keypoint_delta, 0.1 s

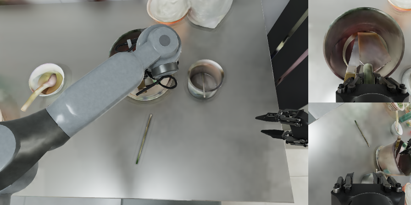R 252 646 150, -65 71 27, -44 -64 63, 49. L -56 698 342, -15 95 29, 95 5 31, 23. Camera 878, -7 94 33, 100 7 0

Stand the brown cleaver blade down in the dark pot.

R500500500502503497498498503 L500509501476499492519501506
